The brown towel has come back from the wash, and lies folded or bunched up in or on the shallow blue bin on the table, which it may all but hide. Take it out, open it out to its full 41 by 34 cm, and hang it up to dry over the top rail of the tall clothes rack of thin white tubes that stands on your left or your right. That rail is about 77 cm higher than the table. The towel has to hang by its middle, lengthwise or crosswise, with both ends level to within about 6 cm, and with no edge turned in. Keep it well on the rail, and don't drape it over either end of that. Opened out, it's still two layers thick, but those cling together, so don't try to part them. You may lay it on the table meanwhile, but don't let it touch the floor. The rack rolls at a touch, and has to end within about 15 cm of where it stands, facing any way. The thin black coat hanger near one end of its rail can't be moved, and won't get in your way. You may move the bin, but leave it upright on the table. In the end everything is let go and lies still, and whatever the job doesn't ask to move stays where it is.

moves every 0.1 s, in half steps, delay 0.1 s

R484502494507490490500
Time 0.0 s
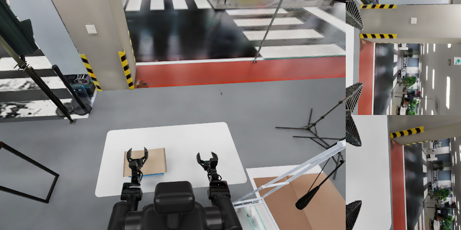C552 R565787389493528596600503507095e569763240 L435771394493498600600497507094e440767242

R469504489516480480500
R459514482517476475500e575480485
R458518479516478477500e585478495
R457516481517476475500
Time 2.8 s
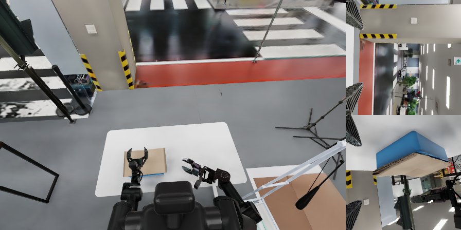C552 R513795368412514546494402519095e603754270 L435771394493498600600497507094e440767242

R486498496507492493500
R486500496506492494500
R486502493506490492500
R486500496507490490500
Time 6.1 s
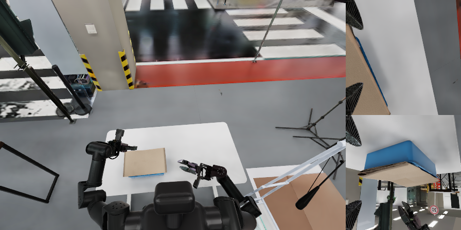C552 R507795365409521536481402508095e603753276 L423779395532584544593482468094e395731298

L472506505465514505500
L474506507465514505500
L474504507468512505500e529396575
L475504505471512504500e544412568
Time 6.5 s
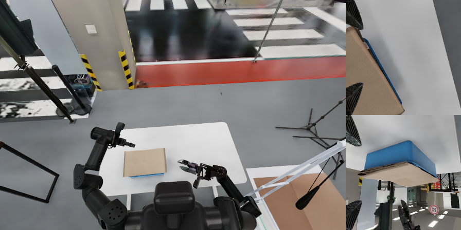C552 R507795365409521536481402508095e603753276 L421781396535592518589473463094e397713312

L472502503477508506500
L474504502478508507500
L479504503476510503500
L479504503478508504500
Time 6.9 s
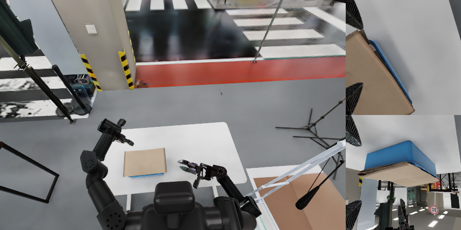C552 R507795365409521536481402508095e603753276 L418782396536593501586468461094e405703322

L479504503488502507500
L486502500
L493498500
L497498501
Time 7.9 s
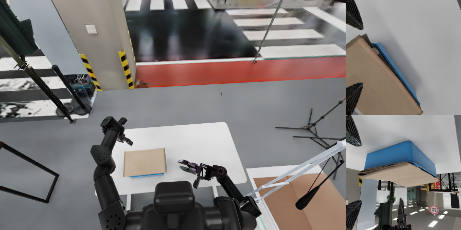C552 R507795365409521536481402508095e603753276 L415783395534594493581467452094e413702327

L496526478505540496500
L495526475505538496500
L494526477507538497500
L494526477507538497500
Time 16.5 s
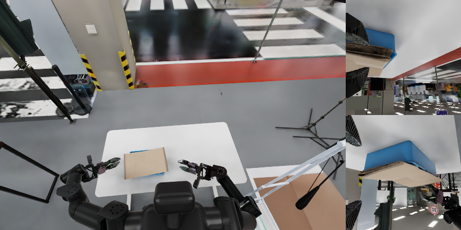C552 R507795365409521536481402508095e603753276 L400796372575534556529406519045e383721289

L497508498496492495500
hold
hold
hold
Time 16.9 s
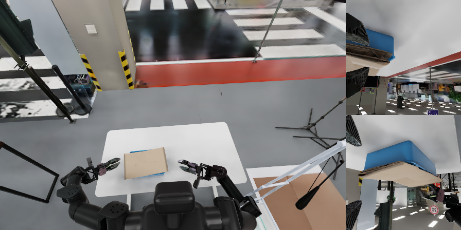C552 R507795365409521536481402508095e603753276 L400797372574534558526406521045e383722288

hold
L516496508500502500500
L534494518
L539492524
L533496522
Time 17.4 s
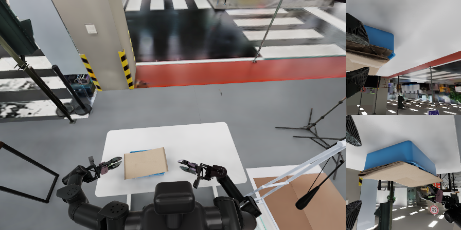C552 R507795365409521536481402508095e603753276 L405797375574534558527406521045e383722287

L530498523
L530498520
L523498516
L518500512502500501495
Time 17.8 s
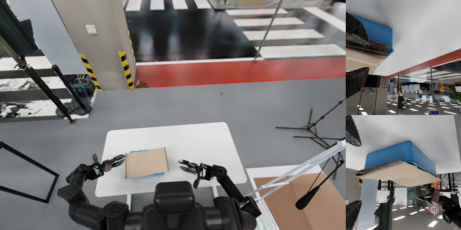C552 R507795365409521536481402508095e603753276 L409796378574534558527406521045e383723287

L517500511502500501495
L513500509
L511500509
L511500509
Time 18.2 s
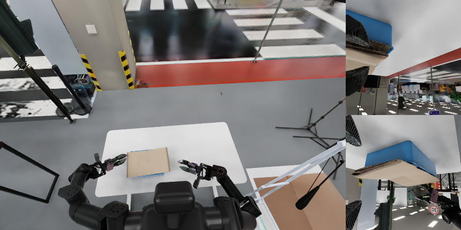C552 R507795365409521536481402508095e603753276 L412797380574534558527406521040e383723287

L511500509500500500495
L511502509500500500495
L509500508501502498495
L504498505500500500495
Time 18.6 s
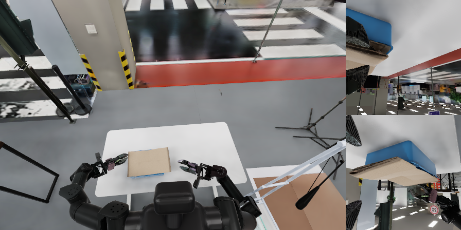C552 R507795365409521536481402508095e603753276 L414797381575534557527406521036e384723288

L501500503500500500495
L500500500502500501495
L499500502500500500495
L500500500500500500495
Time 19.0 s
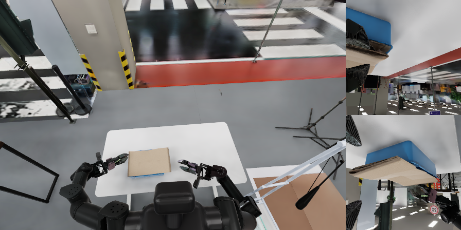C552 R507795365409521536481402508095e603753276 L414797381574534557527406521031e384724289

L501500503500500500495
L502500501500500500495
L500500500500500500495
L500500500500500500495
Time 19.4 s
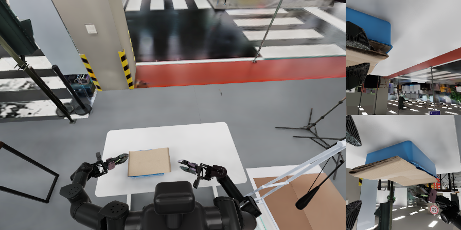C552 R507795365409521536481402508095e603753276 L414797382574534557527406521025e384724289

L500500500500500500495
L500500500500500500495
L500500500500500500495
L500500500500500500495
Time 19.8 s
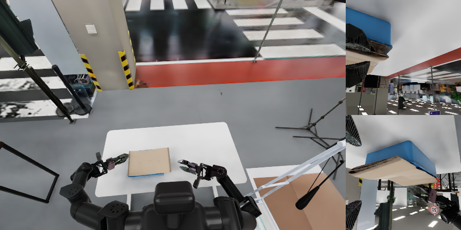C552 R507795365409521536481402508095e603753276 L414797382574534557527406521020e384724289

L500500500500500500495
L500500500500500500495
L500500500500500500495
L500500500500500500495
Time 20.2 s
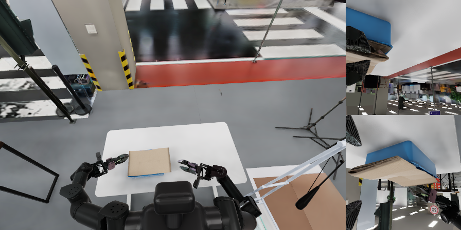C552 R507795365409521536481402508095e603753276 L414797382574534557527406521014e384724289

L500500500500500500495
L500500500500500500495
L500500500500500500495
L500500500500500500495
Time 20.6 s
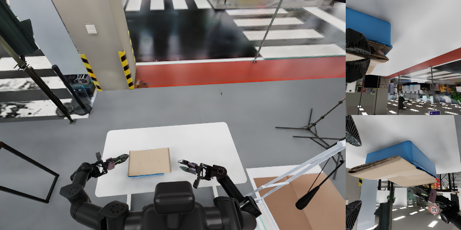C552 R507795365409521536481402508095e603753276 L414797382574534557527406521009e384724289

L500500500500500500495
L500500500500500500495
L500500500500500500495
L500500500500500500508
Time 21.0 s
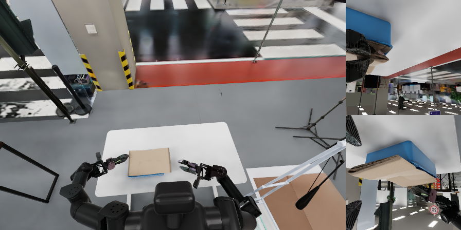C552 R507795365409521536481402508095e603753276 L414797382574534557527406521008e384724289

hold
hold
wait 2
L501494498506500502500
L499490497511500502500
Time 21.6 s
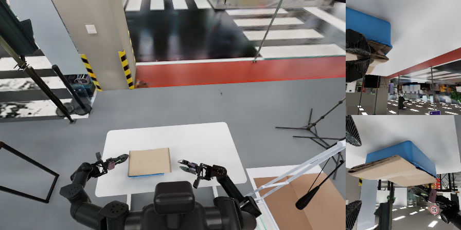C552 R507795365409521536481402508095e603753276 L414797382574534558528406519008e383723287

L499480490522502503500
L502470487530504506500
L503468481533504508500
L505466482536506507500
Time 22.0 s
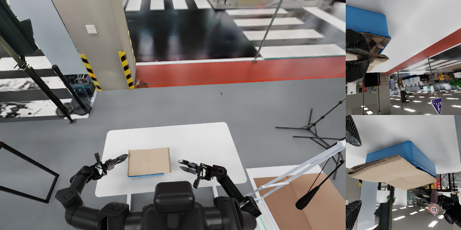C552 R507795365409521536481402508095e603753276 L413790380574525563532405500008e380721280

L506470477536506507500
L506470477535506509500
L508470474534508511500
L511470473534510511500
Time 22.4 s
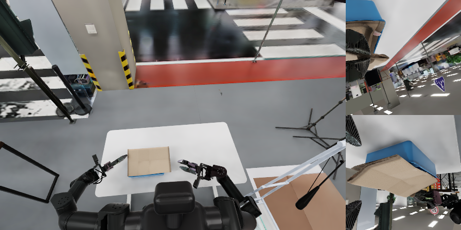C552 R507795365409521536481402508095e603753276 L414783376576513564537411473008e377718274

L512470472534510511500
L510470471533510512500
L510474471530512516500
L510476471529512517500
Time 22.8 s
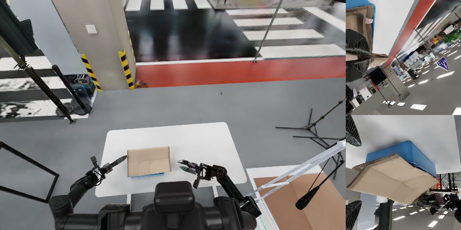C552 R507795365409521536481402508095e603753276 L416777371580505560542425450008e376715270

L510480471527514521500
L508484470523516523500
L509484472521518526500
L509482472521518526500
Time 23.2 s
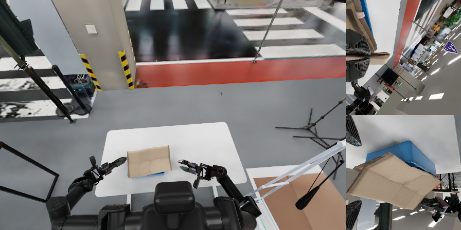C552 R507795365409521536481402508095e603753276 L418773366584507553546441434007e375712268

L510480475520516528500
L508484477517514528500
L504488486510508517500
L502492489508508517500
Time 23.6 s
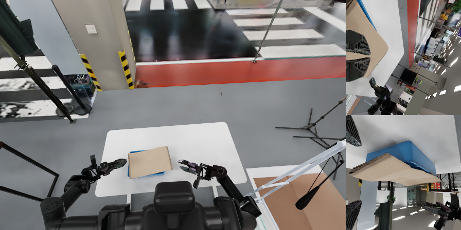C552 R507795365409521536481402508095e603753276 L420770361588518545548459422006e373705265

L504496486506508523500
L503490492507506522500
L505490489507508519500
L505492489505508521500
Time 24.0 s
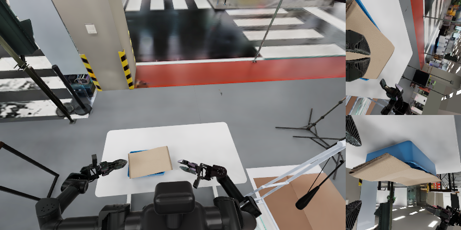C552 R507795365409521536481402508095e603753276 L421770358586530541549470418006e372700263

L504492491507506522500
L503492492506506516500
L503494492504506512500
L501496498502502508500
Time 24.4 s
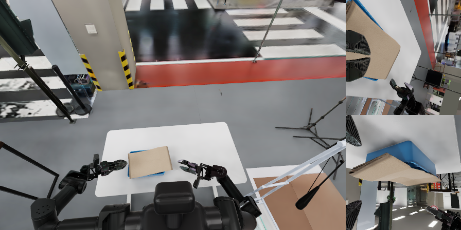C552 R507795365409521536481402508095e603753276 L421770356584539538549479415006e372695261

L502496501
hold
hold
hold
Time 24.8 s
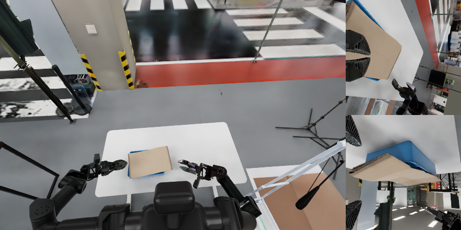C552 R507795365409521536481402508095e603753276 L421769356583540538549480415006e372695261

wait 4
L492508509487492494514
L484518516475484488500
L484520520471482485500
L484520520470482487496
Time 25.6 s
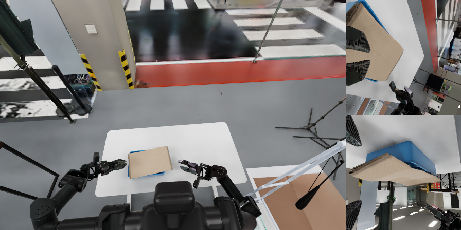C552 R507795365409521536481402508095e603753276 L419772358582540540554464424018e372696262

L483518522470480487500
L483516525473480487500
L482518524472480488510
L482520524470480487511
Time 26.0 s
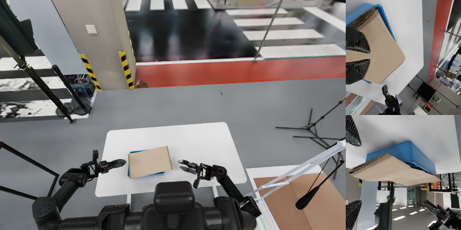C552 R507795365409521536481402508095e603753276 L416777362580542542560444443015e373700265

L483518525471480485515
L483518525471480485510
L480518525470482487512
L480518525472480488508
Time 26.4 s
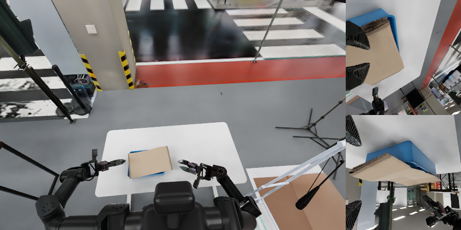C552 R507796365409521536481402508095e603753276 L412781366579545543560428465030e374705269

L484520528473480487512
L487524523471480485509
L492526523471480485506
L493530522470480487500
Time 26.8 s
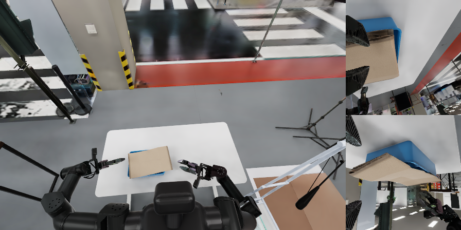C552 R507796365409521536481402508095e603753276 L410786370577547544556417491041e376712276

L499532519473480487500
L502526516478484490500
L501526510481488492500
L499512509492492494500
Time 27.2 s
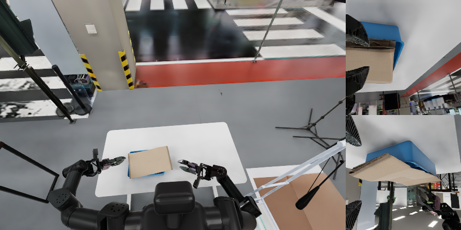C552 R507796365409521536481402508095e603753276 L410792372575549544550414509041e379716281

L498512506493494496500
L499516504491494496500
L504516505489492495500
L503514507489492495500
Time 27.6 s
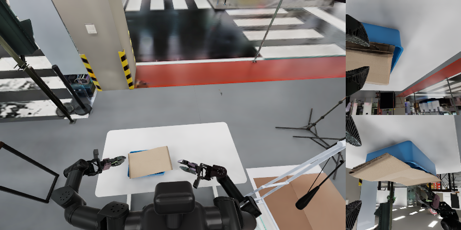C552 R507796365409521536481402508095e603753276 L410795373575549545546413518041e381719285

L501516506489494495500
L501512506492494494500
L501508503495496497500
L500504500
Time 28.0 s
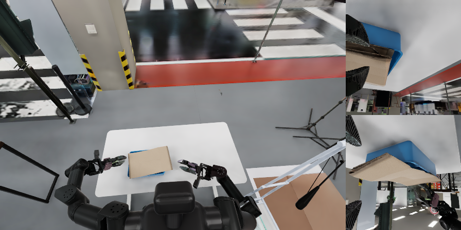C552 R507796365409521536481402508095e603753276 L410797374574550545543413525041e382720288

hold
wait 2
L514506507
L527510513
L532508517
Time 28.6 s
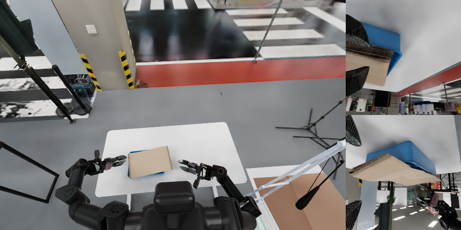C552 R507796365409521536481402508095e603753276 L413798376574550545543413526041e383721288

L529504515
L516500508
L514500507
L514500507
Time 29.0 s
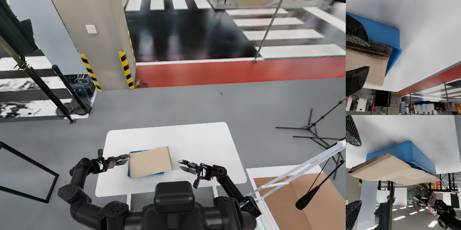C552 R507796365409521536481402508095e603753276 L416798378574550545543413526041e384722289

L518498509
L514500507
L516500508
L516500508
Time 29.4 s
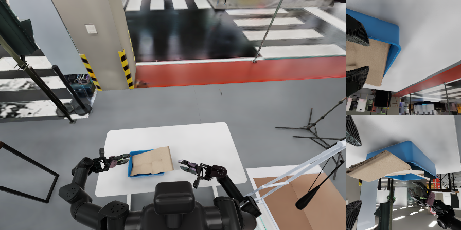C552 R507796365409521536481402508095e603753276 L419798379574550545543413526041e384723290

L513500506
L507500504500500500460
L502500501500500500460
L502498501500500500468
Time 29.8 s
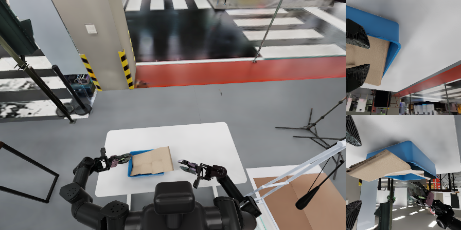C552 R507796365409521536481402508095e603753276 L420798380574550544543413526012e385723290

L502498501500500500488
hold
hold
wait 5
R501512498502488504488 L493484496513508506500
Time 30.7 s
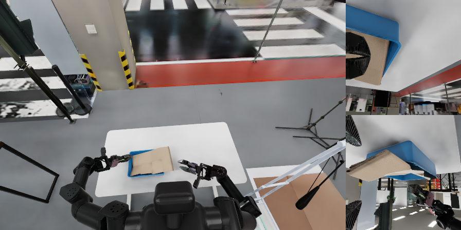C552 R507796365409521536481402508095e603753279 L421798380574550544543413526000e384722289

R503526495503474509488 L488466492523514513500
R507534500503468509477 L487456491528518516500
R506532502501468510482 L492458487529520515500
R498530503501468510477 L493458488527520513500
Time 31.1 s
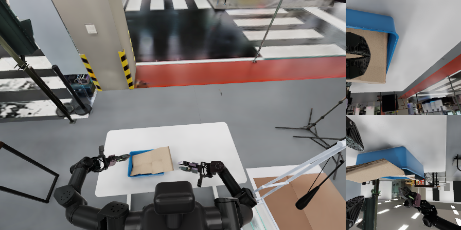C552 R508801363402513516488401502075e598751292 L418790379575549545553415504000e380718284

R493530503502468508484 L491460489526518515500
R472520503502480504490 L491460492529518515500
R455512506 L492462490529520515500
R445508499 L495464489526520515514
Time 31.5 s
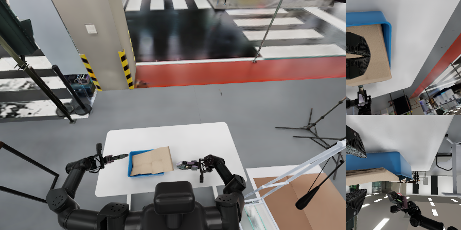C552 R504805363400509502491400499060e589749306 L416782377575548544561423480000e376712278

R442506500 L494462491526518515508
R440504500 L494464491529518515514
R440502500 L495466489529518515509
R463498502499500502479 L497470491526520515515
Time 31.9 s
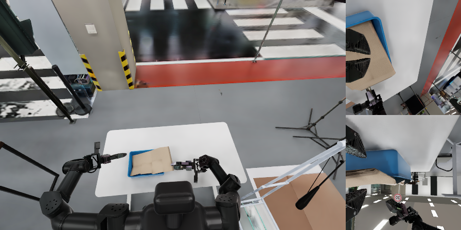C552 R493807363400509502491400499060e584751307 L415775376576547545565437457012e374706273

R484498502499500502479 L497470491526520515511
R499500502500502500464 L497468493527518513516
R497498501500500500474 L497470491526518515512
R498498499499500502463 L499472490526518515516
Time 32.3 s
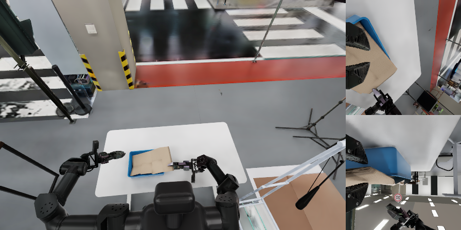C552 R491807364400509502491400500032e582751308 L414769375576547544564452440027e373702269

R500500500500500500474 L498470492527520513511
R497502498500500500485 L497472491526520515516
R499508497499500497491 L496470492526518515512
R501508496499500497491 L496472492524516514516
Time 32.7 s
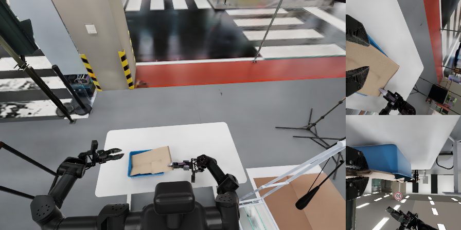C552 R491806364400508503492400500010e582751308 L413761373577547543558475422046e372699266

R502508497499500497491 L496478492521514512512
R502508497 L497484493516512508508
R502508497 L499494494508508506500
R502506497 L498494496507506504509
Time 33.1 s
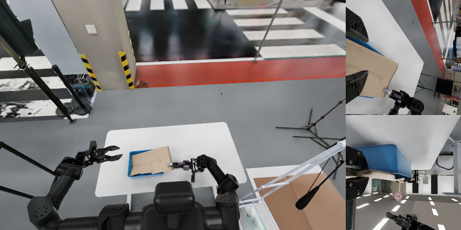C552 R491806364400508503492400499010e582751307 L413757372578547542552489416057e372697265

R502506497 L495490497510506507509
R502506497 L495488497512508508507
R502506497 L496488495513508506500
R502506497 L497488498509506504500
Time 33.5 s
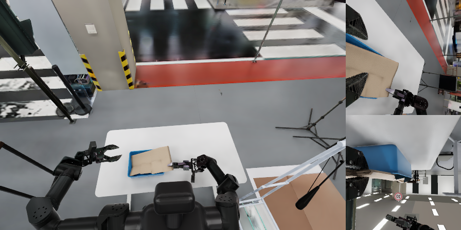C552 R491806364400508503492400499010e582751307 L413754372578546542548498412065e372696264

R502506497 L494498498
R502506497
R502506497
R502506497
R502506497
R502506497
R502506497
R502506497
R502504497
R501500498497502498491
